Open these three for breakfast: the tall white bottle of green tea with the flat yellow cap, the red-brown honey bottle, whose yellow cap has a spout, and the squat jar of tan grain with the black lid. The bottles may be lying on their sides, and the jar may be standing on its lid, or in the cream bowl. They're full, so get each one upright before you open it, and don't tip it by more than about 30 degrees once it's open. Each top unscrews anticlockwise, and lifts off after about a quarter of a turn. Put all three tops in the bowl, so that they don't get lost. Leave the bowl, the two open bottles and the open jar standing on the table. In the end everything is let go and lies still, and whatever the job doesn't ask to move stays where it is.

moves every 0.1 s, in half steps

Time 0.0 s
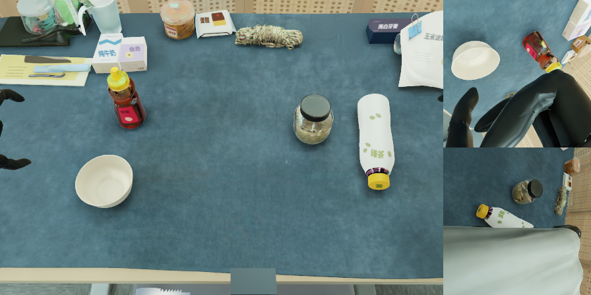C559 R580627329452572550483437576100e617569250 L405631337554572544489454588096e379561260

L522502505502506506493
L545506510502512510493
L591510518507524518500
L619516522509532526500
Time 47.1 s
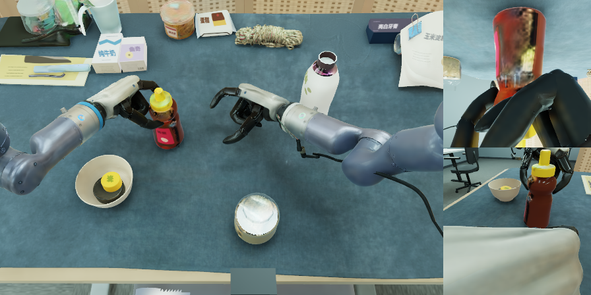C559 R489662361410533470469501595086e564586299 L461656363584554496504502600050e420565310

R494510498506492494500 L584488464504524498490
R500504496 L575492468502522496490
L565498473502518496490
L535500488502510498490
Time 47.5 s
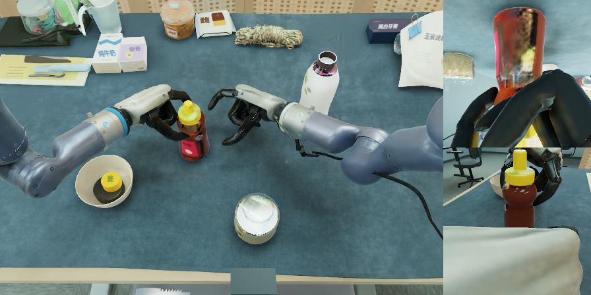C559 R489662361411534469467500594086e562586299 L474657356583553484518501598050e424566311

L514500499
L500498506
L500498504
L498498504
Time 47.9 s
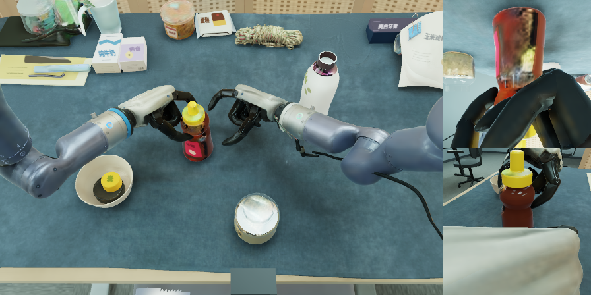C559 R489662361412535469467500594086e562586299 L475657356583553484519501598050e424566311

L498498504
L498498504
L498498504
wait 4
L500498502502500500531
L500498500502500500531
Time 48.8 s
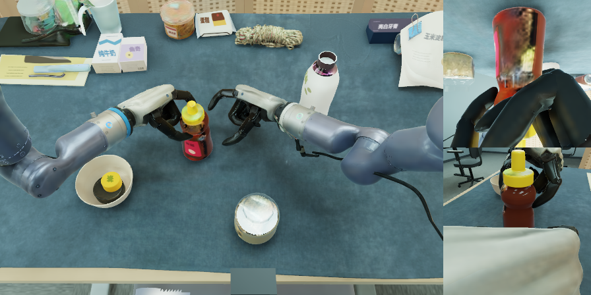C559 R489663361412535469467500594086e562586299 L475656357583553484519500598059e424566311

L502498500500500500520
L500504496498500502506
L500504498
hold
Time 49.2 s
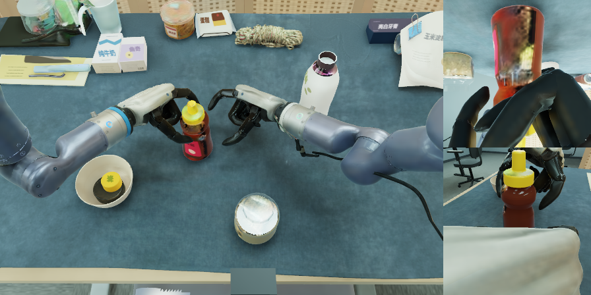C559 R489663361412535469467500594086e562587299 L475656357583553484519500598070e425565311

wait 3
R494502498 L500496500502502508500
R488504499 L498490500505504516500
R472508493 L496474502507510530500
R462512492 L494466502512514543500
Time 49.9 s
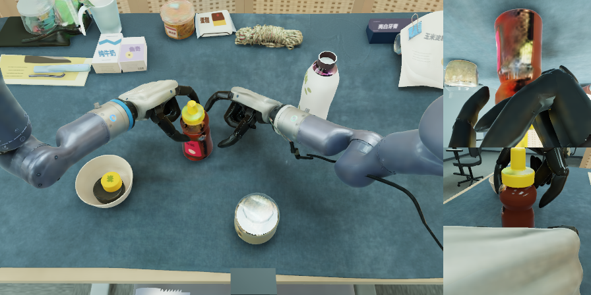C559 R486664360412535469466500594086e560588298 L474654357571568483524499597070e429558313

R457514486 L502460504514516547500
R459514486 L508462498510516548500
R469510489 L510472498508512534500
R480506495 L508480498505508522500
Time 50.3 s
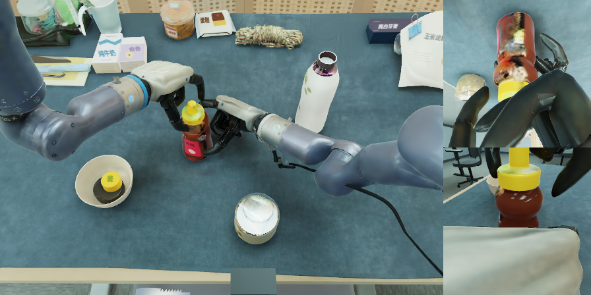C559 R479667357412535468466500594086e556591297 L476647357547587483535499594070e439543314

R490502500500500500460 L498494496503502512460
R496500500500500500460 L500496500500500502460
R498500498500500500460 L498500500500500500460
R498500500500502500460 L500500498500500500462
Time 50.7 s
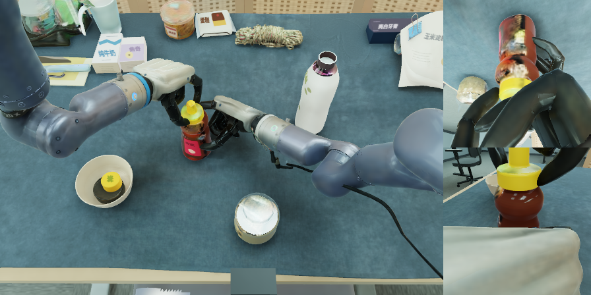C559 R478667357412535469466499594057e555591297 L476646357544588484535500594043e442541314

R498500500500500500460 L500500498500500500462
R500500500498500500460 L500500498500500500462
hold
hold
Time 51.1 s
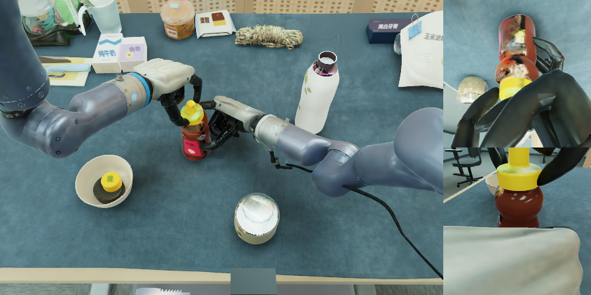C559 R478667357412535469466500594057e555591297 L475646357544588484535500594043e442541314

hold
hold
L502500498500490500490
R500500500500504500490 L502500498500480500490
R500498500500508500490 L502498498500460500490
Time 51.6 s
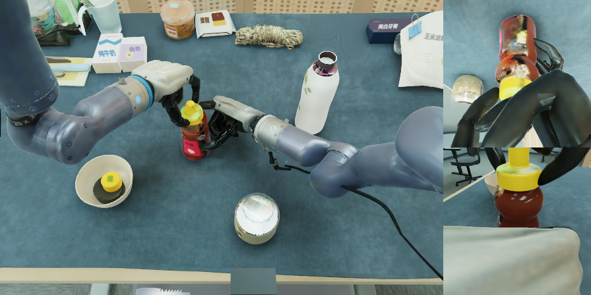C559 R478667357411535470468499595057e555591297 L475646357545589489524500597043e445541314

R502498500498510502490 L502498498500444500490
R502498500498512502490 L502498498500438498490
R502498502500512502490 L502498498500436498490
R502498502500512502490 L502498498500436500490
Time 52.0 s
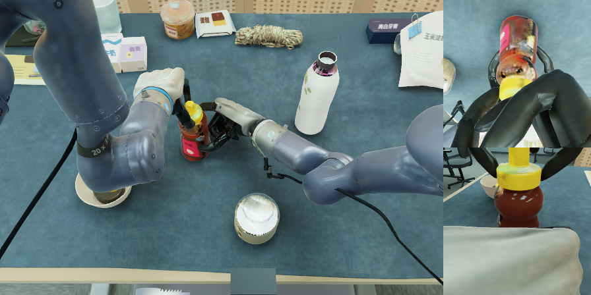C559 R477667357409535476474499597057e557592296 L475646356546588509479500598043e459543312

R502498502500512500490 L504498500500436500490
R502498502498512500490 L504498500500436498490
R502498502498512502490 L504498500502436498490
R502498502500512502490 L504498500502436500490
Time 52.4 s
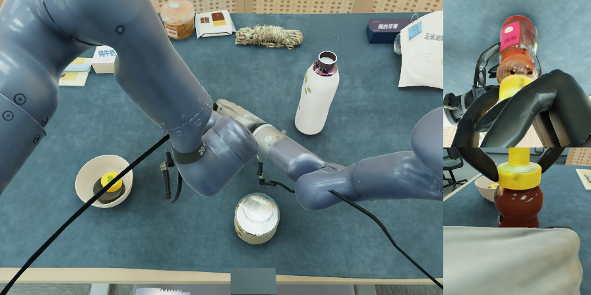C559 R477667357408535482481500598057e558592296 L475646356536589528438500579043e470548308

R502498502500512500490 L502500500502436500490
R502498502500512500490 L502496498502434498490
R502498502500512502490 L502492498502434498490
R502498502502508502490 L502494498502450498490
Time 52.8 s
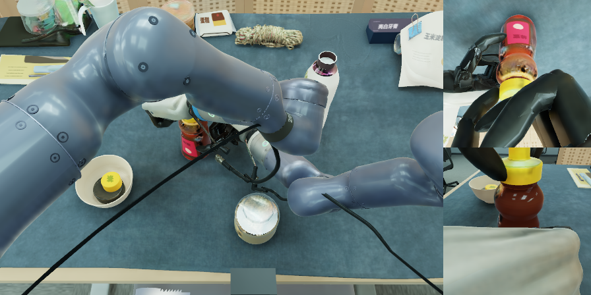C559 R478667357407534489488500599057e558593295 L476645356521589541411500545043e478559303

R502498502502506500490 L500496498502466498490
Re492494504 L500498500500484498490
Re492494506 L500498500502494498490
hold
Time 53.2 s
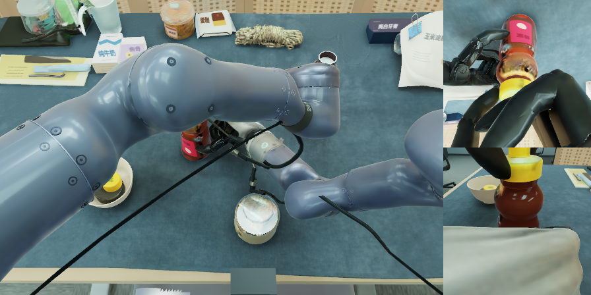C559 R478667357406534491490500599057e557593295 L476645356517588544407500536043e481564300

hold
hold
hold
hold
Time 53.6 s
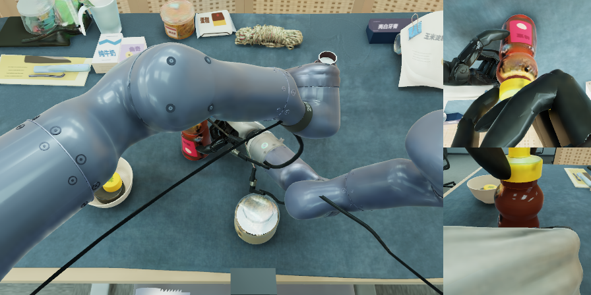C559 R478667356407534491490500600057e557593295 L476645356517588544407500536043e481563300

L500492500
L500484500
L494468498
L492456494
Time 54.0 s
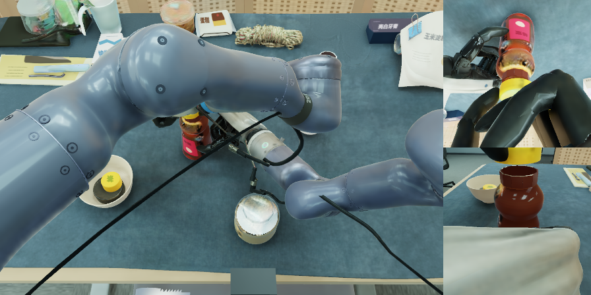C559 R478667357407535491491500600057e557593296 L475640355517588544406500535043e479559302

L449470470496502502490
L405492447492502504490
L387522435479508511490
L393544439469514514490
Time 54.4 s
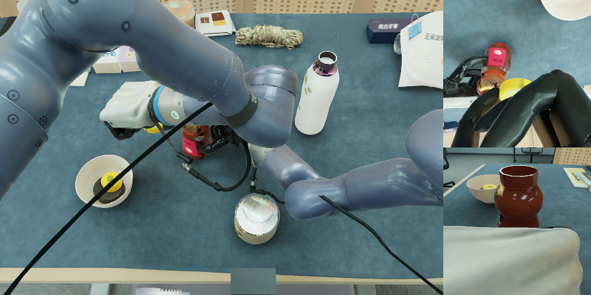C559 R478667357407535491490500600057e557593296 L457641345513593535408499538043e466551310

L397556441467514514490
L397558443467514516490
L399558443465514516490
L401556441467512516490
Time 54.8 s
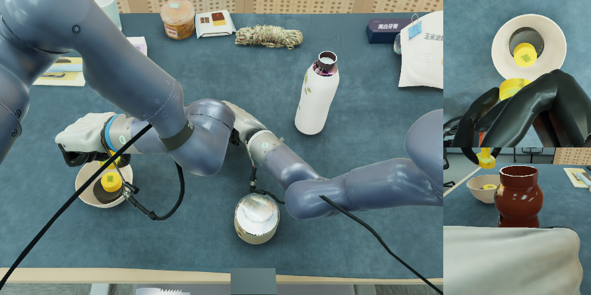C559 R478667357407535491490500600057e557593296 L436652333504599510412499548043e455555314

L426542456477508511490
L450532468482506507490
L479516487492504502490
L494506494
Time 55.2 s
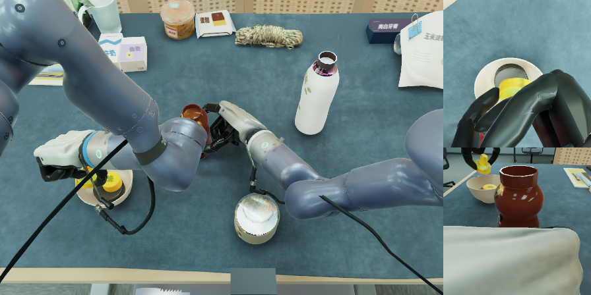C559 R478667357407535491490500600057e557593296 L427657328500600500414500550043e450559314

hold
hold
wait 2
R500504500 L502516500
R500506500 L502530500
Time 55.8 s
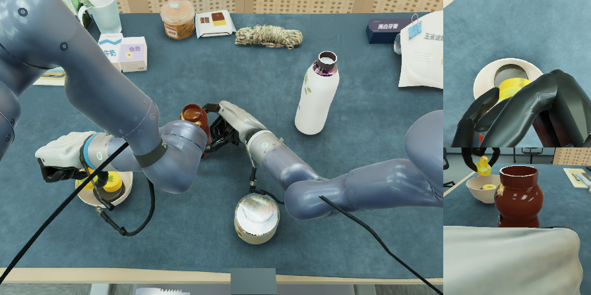C559 R478667357406534491490499600057e557593295 L427659328500600500414500551043e450561314

R500504498500500500540 L502534500
R502504498498500500540 L502532500
R502504498498500498529 L502520500500500500515
R502508496498498498508 L502508500500500500515
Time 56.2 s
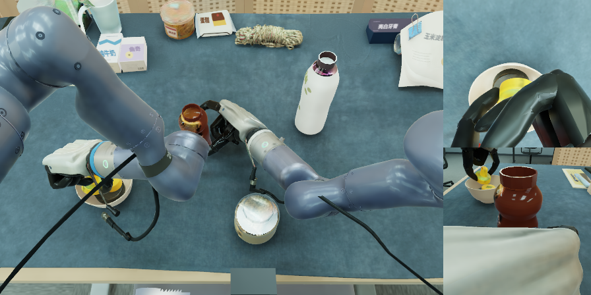C559 R478666357406534492491499600086e556593295 L427664328500600500414500551044e451565313

R500506494 L500502502500500500511
R502506496
R500504498
hold
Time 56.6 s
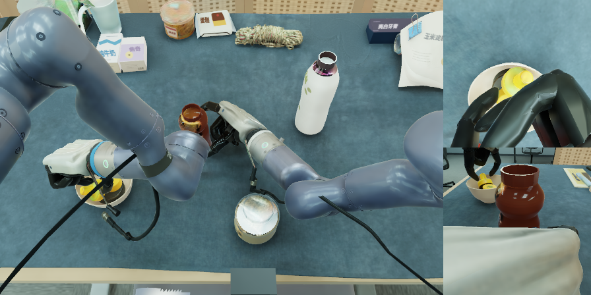C559 R478667357407534491490500600086e557593295 L427664328500600500414500551046e451565313

hold
hold
hold
R516494501 L498482500502504500500
R534488502 L494462500504506498500
